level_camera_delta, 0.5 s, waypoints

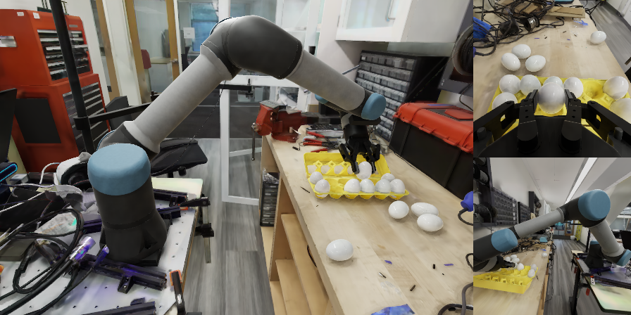R 417 375 699, 1 64 -77, -100 -1 -3, 42. Camera 455, 1 44 90, 100 -2 0

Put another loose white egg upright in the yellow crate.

R500525500500500500488
